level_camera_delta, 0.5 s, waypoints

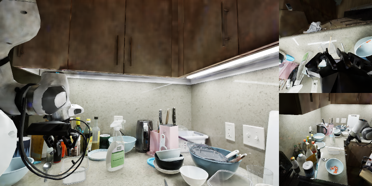R -319 222 597, -2 95 32, -100 0 -5, 41. Camera 383, 0 -7 100, 100 -3 0

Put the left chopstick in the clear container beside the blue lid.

R502498492499499500501
